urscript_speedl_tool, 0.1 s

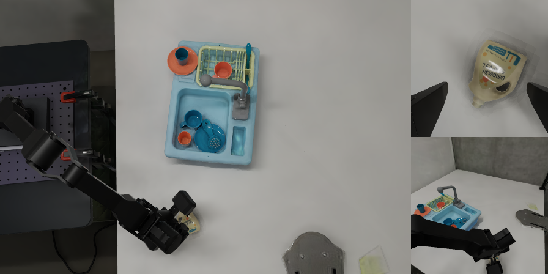R -79 1138 23, 46 89 3, -64 36 -68, 79. Camera 1207, -1 97 24, 100 1 0

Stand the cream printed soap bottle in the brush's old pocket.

speedl(in_tool([-0.006, 0.000, 0.003, -0.10, -0.01, 0.08]), a=5)
rq_move(23)
